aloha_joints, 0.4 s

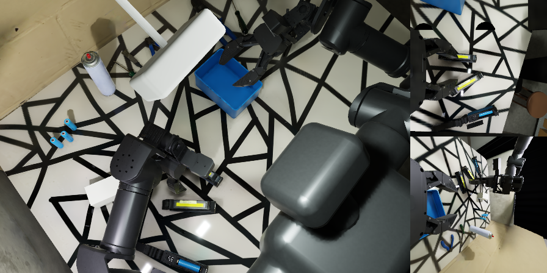R joints 22 -49 -27 -135 -28 41 64, 377 -217 229, 31 76 -57, 93 -37 1, 70. L joints -56 34 -72 -103 -15 -16 -99, 299 56 94, -23 -4 -97, -13 99 -1, 67. Camera 130 190 1201, 18 -22 -96, -78 -63 0
[-0.984, 0.590, -1.253, -1.800, -0.263, -0.274, -1.729, 0.62, 0.387, -0.853, -0.468, -2.350, -0.492, 0.710, 1.125, 0.65]

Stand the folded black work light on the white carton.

[-1.074, 0.398, -1.336, -1.523, -0.239, -0.362, -1.693, 0.64, 0.387, -0.853, -0.468, -2.350, -0.492, 0.710, 1.125, 0.65]
